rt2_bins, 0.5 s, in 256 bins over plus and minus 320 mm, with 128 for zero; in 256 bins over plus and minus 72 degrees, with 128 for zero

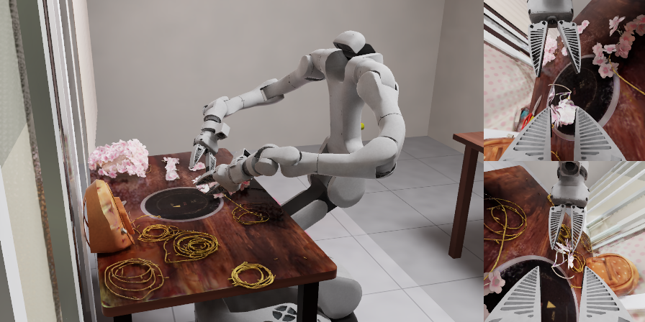R 544 -76 135, 41 76 -49, 70 8 71, 77. L 559 17 113, 43 -74 -52, -71 7 -70, 43. Camera 993 1630 821, -32 -88 -34, -94 34 0

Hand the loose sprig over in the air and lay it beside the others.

0 134 137 121 129 128 128 90 128 128 128 128 128 128 255
